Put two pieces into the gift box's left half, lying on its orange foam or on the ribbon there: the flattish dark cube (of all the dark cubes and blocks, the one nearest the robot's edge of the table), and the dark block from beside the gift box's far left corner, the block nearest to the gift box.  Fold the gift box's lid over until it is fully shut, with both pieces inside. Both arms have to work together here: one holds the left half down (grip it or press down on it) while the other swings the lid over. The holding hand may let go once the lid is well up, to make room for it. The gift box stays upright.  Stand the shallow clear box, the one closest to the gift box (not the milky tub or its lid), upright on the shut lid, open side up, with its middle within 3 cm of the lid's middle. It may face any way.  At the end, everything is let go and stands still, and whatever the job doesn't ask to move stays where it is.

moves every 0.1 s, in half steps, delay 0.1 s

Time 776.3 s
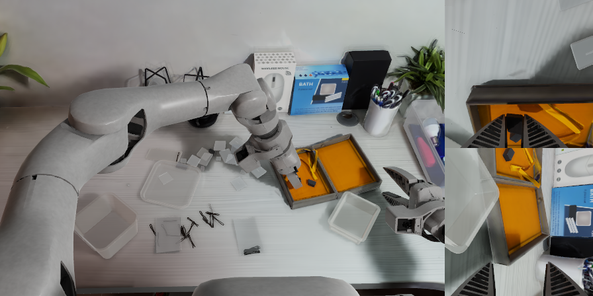C549 R600704400486550585493414550060e623637245 L545713406540591510477499597018e454595353

R499520520 L503506499500498500517
R501520521 L500500500500500500511
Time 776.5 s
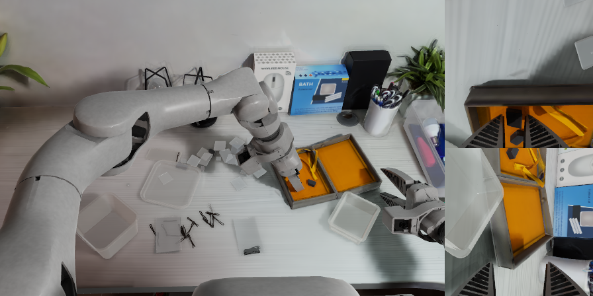C549 R599707402486551585493414550060e623638247 L546714406540591510476499597028e455596353

R500520522
R503510517 L488474497
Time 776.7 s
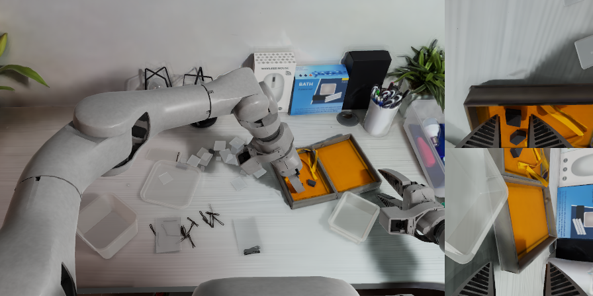C549 R598711403486551585493414550060e623639250 L546714405540591510477499597033e454596353

R504498511 L476450495
R503498504 L477452487
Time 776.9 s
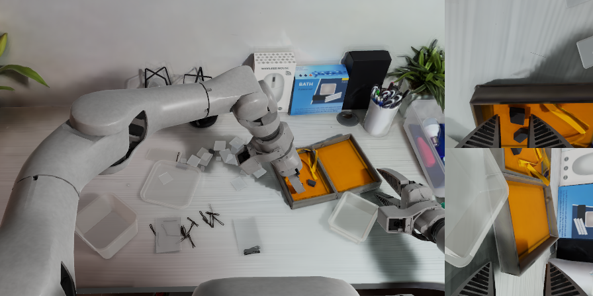C549 R599710405486550585493413550060e622640250 L545710404540591510477500597034e452594353

L488468474
L500488449
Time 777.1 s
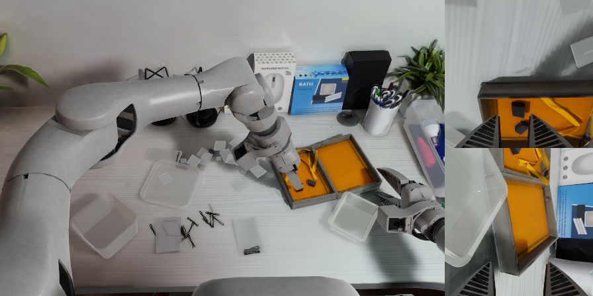C549 R599710405486550585493413550060e622640251 L544707401540591510477499597034e448592353

L508500437
L507514448
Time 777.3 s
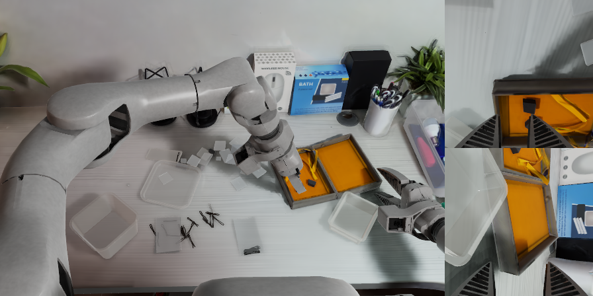C549 R599710405487550586493413550060e622640251 L545706395540591511477499597034e446593353

L508520470
L510530489
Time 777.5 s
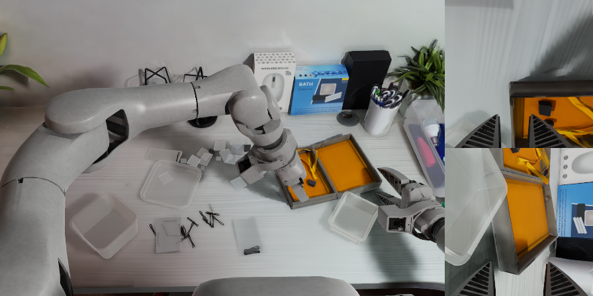C549 R599710405487550586493413550060e622640251 L546708393540591511476499597034e446595353

L515538496
L514536502
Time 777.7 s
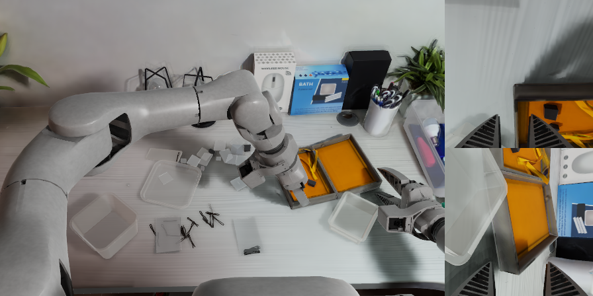C549 R599710405487550586493413550060e622640251 L547710392540591510476499597034e446597353

L516530499
L509518500
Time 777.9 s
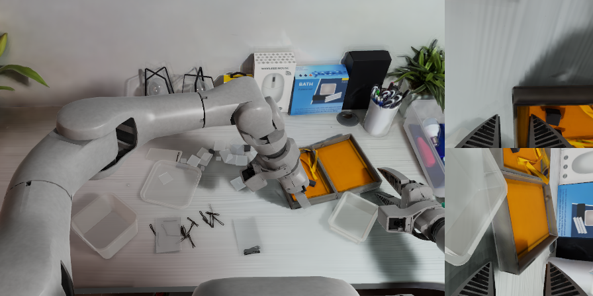C549 R599710405487550586493413550060e622640251 L548714393540591511476499597034e449598353

L504506497
L500500500500500500467
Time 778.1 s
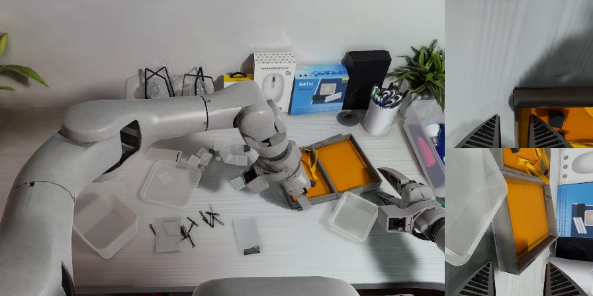C549 R599710405487550586493413550060e622640251 L549715392540591510476499597034e450599353

L500502500500500500467
L500502500500500500488
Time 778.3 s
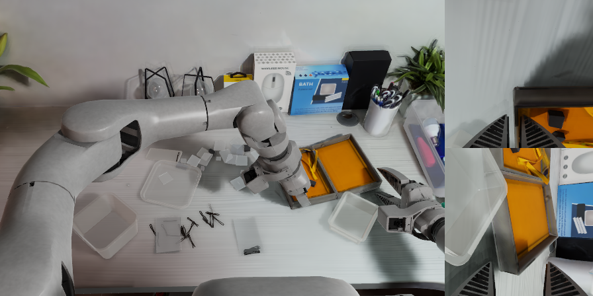C549 R599710405487550586493413550060e622640251 L549715392540591510476499597004e450599353

hold
hold
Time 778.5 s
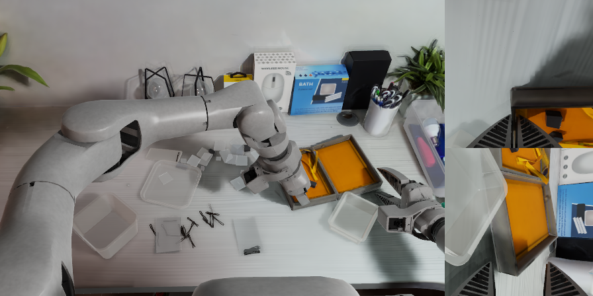C549 R599710405487550586493413550060e622640251 L549715392540591510476499597004e450599353

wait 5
R499508506
R498514514
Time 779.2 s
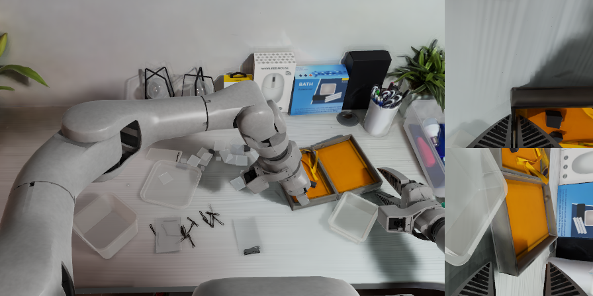C549 R598711405486551585493414550060e622640251 L549715392540591510476499597004e450599353

R499504524
R500494527
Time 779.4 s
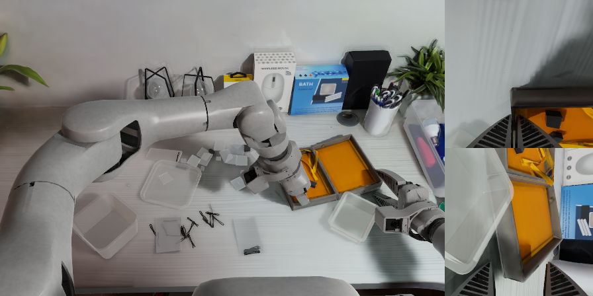C549 R598713406486551585493414550060e622641252 L549715392540591510476499597004e450599353

R499492524
R501494521
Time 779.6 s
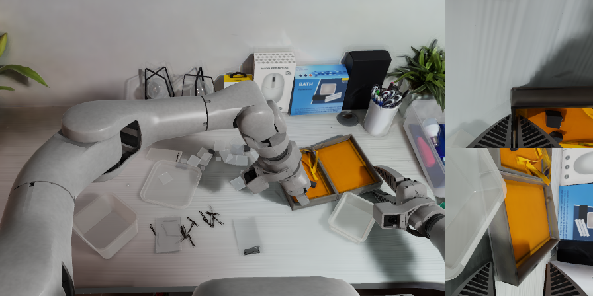C549 R598712409487550585493413550060e622642255 L549715392540591510476499597004e450599353

R494482513502488481500
R487472505504476464500
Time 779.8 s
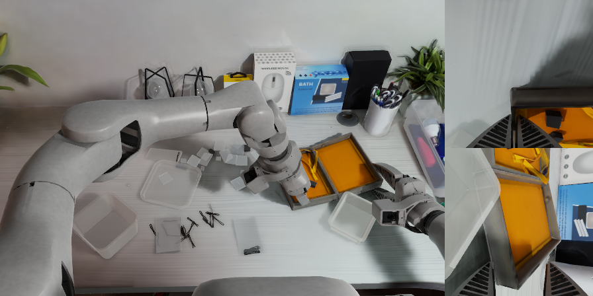C549 R597710411487550586486414548060e623641256 L549715393540591510476499597004e450599353

R478466496507470459500
R475466492507468459500
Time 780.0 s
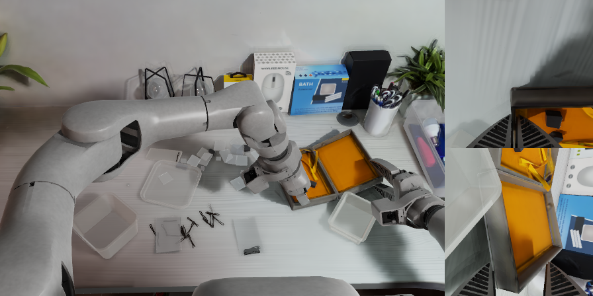C549 R595706411485550585468416544060e626636258 L549715393540591510476499597004e450599353

R466468488507464452500
R455468483507460448500e512472499
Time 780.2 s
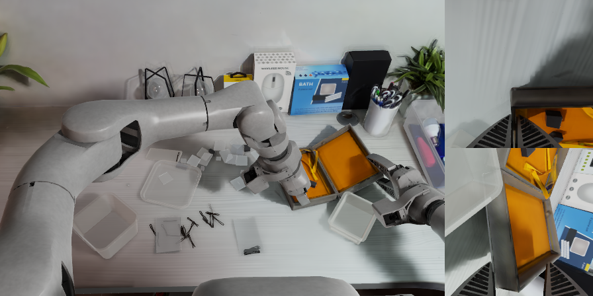C549 R593701411483549586449421535060e629631259 L549715393540591510476499597004e450599353

R448478475506458445500e505484494
R449484473508458446500
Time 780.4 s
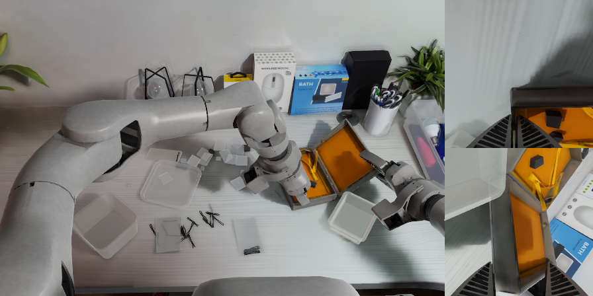C549 R589698410481549585434430526060e630629259 L549715393540591510476499597004e450599353

R449490467509458444490
R453494460510458443490e502488486
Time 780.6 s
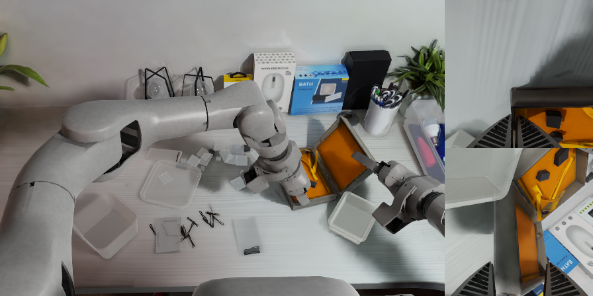C549 R583693408478549585414449507056e631626259 L549715393540591510476499597004e450599353

R449500462509458444491e499498488
R451496472511458445500
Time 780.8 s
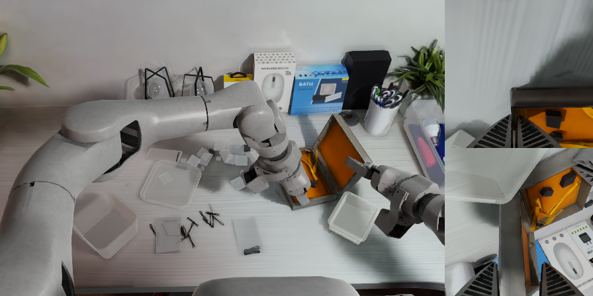C549 R578693405476550583405468491049e631625258 L549715393540591510476499597004e450599353

R449496482513460446500
R446506483512464448500
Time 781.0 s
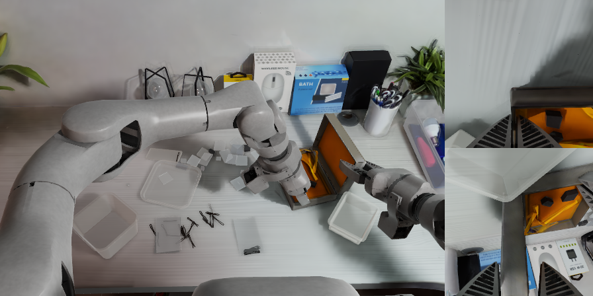C549 R573691403474550582404489476047e632623260 L549715393540591510476499597004e450599353

R456506490512468452506e502498523
R465506494511472459506e499506520
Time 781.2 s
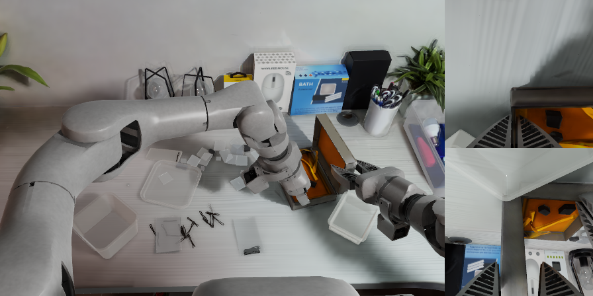C549 R569692402473551582406503467048e632622262 L549715393540591510476499597004e450599353

R474496503512478466507 L500500500500500500524
R478498500510482469500 L500500500500500500524
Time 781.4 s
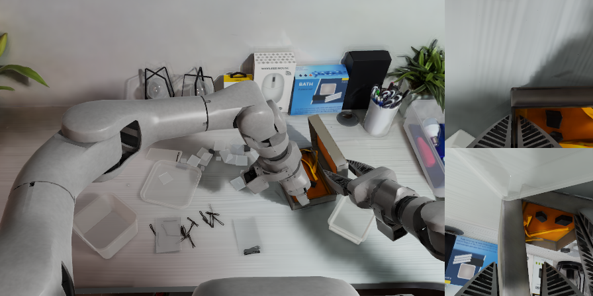C549 R565692402473551581411518459052e632622264 L549715393540591510476499597007e450599353

R478508494508482470506 L492478498500500500516
R477512493507482472500e502498523 L484458497
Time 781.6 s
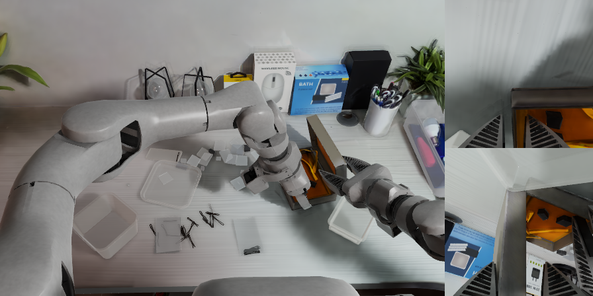C549 R562691402473551582418532453056e633620267 L549714391540591509477500597025e449599353

R476518491507482468505e501506525 L465430499
R475500506512480466500 L450414498
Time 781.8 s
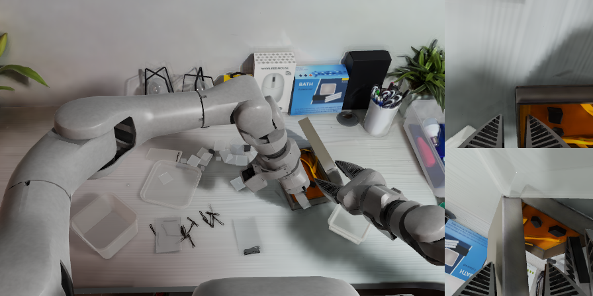C549 R559696399473553580425541447058e633620270 L546708390540591509477500597025e445596353

R470498512516476463506 L427426496e421446489
R466500515517476459505e487556518 L410444490503496499500e408454480
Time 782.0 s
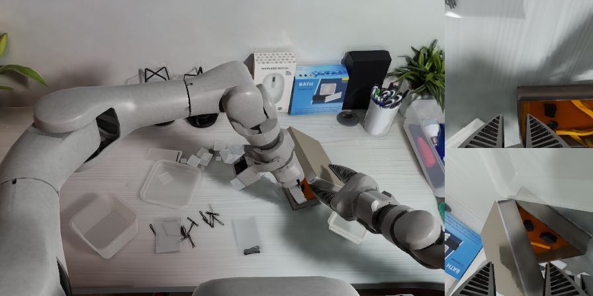C549 R557698398473554579433549443060e633621271 L542702389540591509477501597025e439592352

R469488527520476463500e478574505 L411458486504486500512
R470488525517478468500 L418466481504480497512
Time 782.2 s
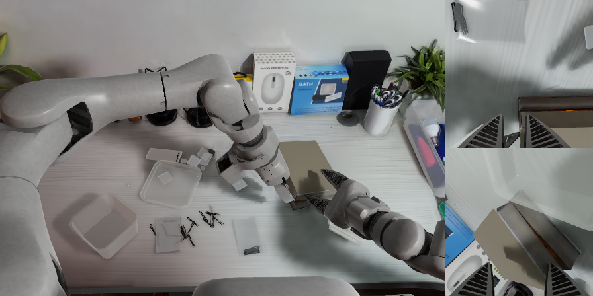C549 R552699399473553580451564441063e631628273 L531696386540591512473500596031e428589349

R480512506510484474500 L421478471501478498519
R485510508508488479500 L424484468501474498514
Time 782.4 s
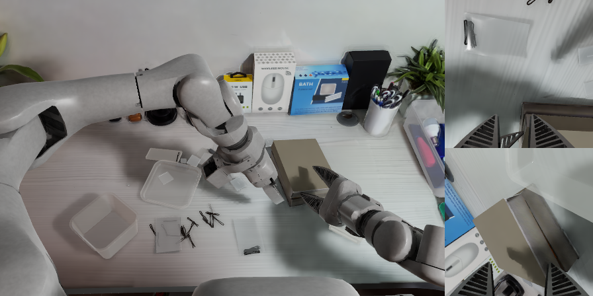C549 R550701399472553580462571440063e630633273 L524694382540591514466500594042e419589346

R492506507507492486500 L439488470504474497519e434492462
R497504505505494489500 L453490473504474497513e446488465
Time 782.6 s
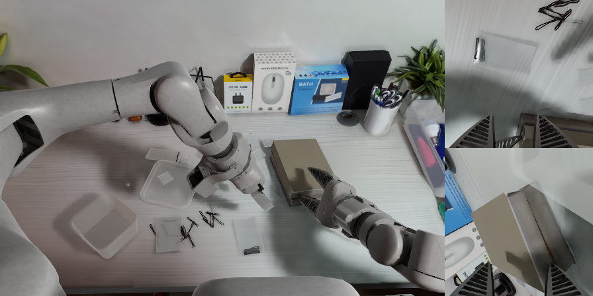C549 R549702399472553580467574441063e629634274 L519693379539590517460500591051e414589343

R504504491501498494500 L477484484506476496516
R510502480e513470504 L492488485504476495511
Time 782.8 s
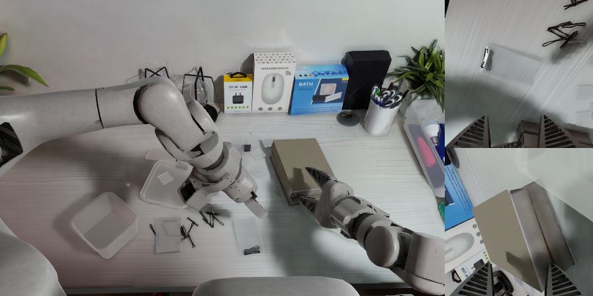C549 R548702399472552581471576441063e629634274 L514692376538590523450499586065e408589340

R513504464e519456498 L502494481502476496515
R514500462 L507498481504476497511
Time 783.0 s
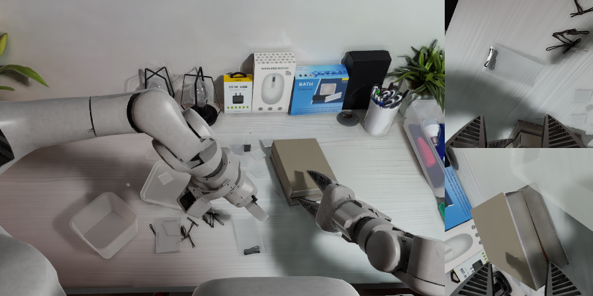C549 R549702396473552581471576441063e630631274 L514691374537589526444499583071e407589339

R532484451496510509500 L514500480504478497515
R552466447491520518500 L518500477502478496511
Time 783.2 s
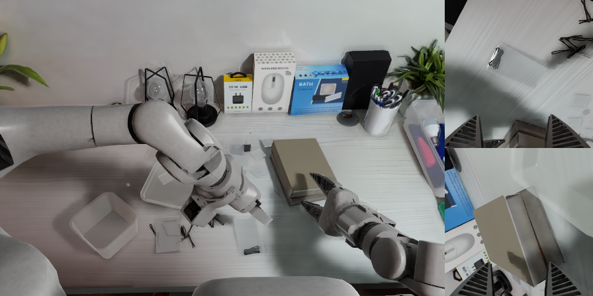C549 R552697395474550583469577444063e632626272 L515692372535588531436499577083e407591339

R574482438481534531500e490494373 L525500481502480496515
R600486440474548545500e469534343 L529500481502480496511
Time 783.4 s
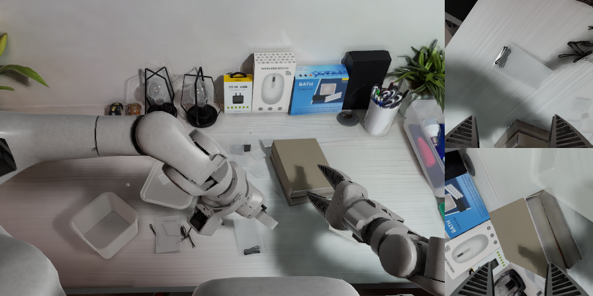C549 R554693394475548584462575446063e632625267 L517692370533588534430499571093e409593340

R635486450471558555500e456548334 L549502486501484498511
R656490462471562555500e451548358 L569506491501488498507
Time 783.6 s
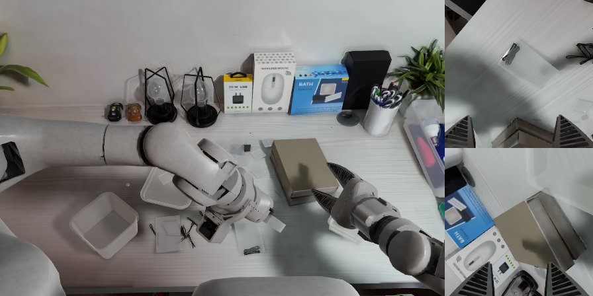C549 R564688392480550584441563449063e629629255 L521692369532587537426499567100e414595343

R647502480478554550500e452544406 L590506501501492498508
R631496505486544542500 L604508506501494498506e611492542
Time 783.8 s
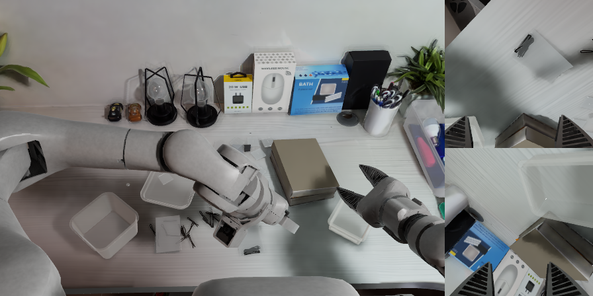C549 R575688390486554583426550455063e626632247 L528692369531587538424499565104e420596346

R635494523492540540500 L609506508501496498507e619482535
R641492535495538542500 L613496514503496499505
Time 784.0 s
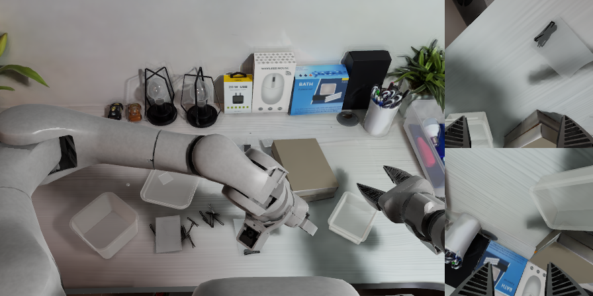C549 R588687391489555583414536465063e622636242 L538694369530587538422499563108e431597350

R640492536495538542500 L610500511503496499507
R639488538496538540500 L609504508501496498506
